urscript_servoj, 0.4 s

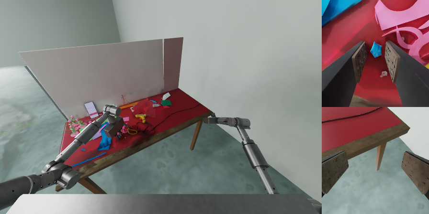R joints 113 -101 -68 -77 10 50 -6, 730 -398 89, 73 1 -68, 1 -100 0, 78. L joints 47 106 -93 -59 -10 94 -89, 617 343 14, 1 0 -100, 92 -39 1, 26. Torso joints 255. Base. Camera 80 -1 754, 78 1 -63, 0 -100 -1
servoj([1.9766, -1.7594, -1.1827, -1.3462, 0.1797, 0.8779, -0.0967]) # right
rq_move(0) # right
servoj([0.8173, 1.8434, -1.6209, -1.0310, -0.1667, 1.6330, -1.5511]) # left
rq_move(170) # left
set_torso([0.255])
set_base([0.000, 0.000, 0.0000])

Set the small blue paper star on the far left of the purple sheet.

rq_move(199) # left
set_base([0.000, 0.000, -0.0007])
